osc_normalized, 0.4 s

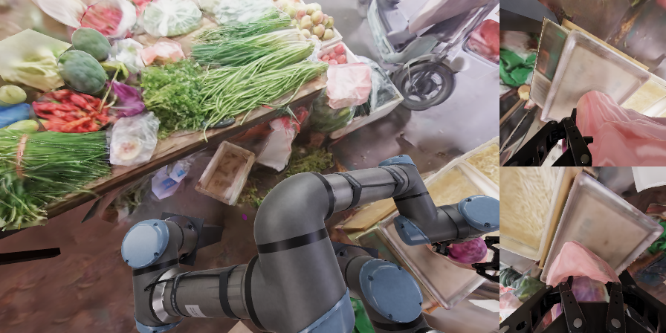R 119 -664 7, 13 35 -93, -94 35 0, 59. L 151 -576 8, -15 -39 -91, 94 -35 0, 58. Camera 89 5 766, 27 11 -96, 16 -98 -6

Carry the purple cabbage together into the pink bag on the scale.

[0.000, 0.000, -0.023, 0.000, 0.000, 0.000, -0.33, 0.000, 0.000, -0.018, 0.000, 0.000, 0.000, -0.32]
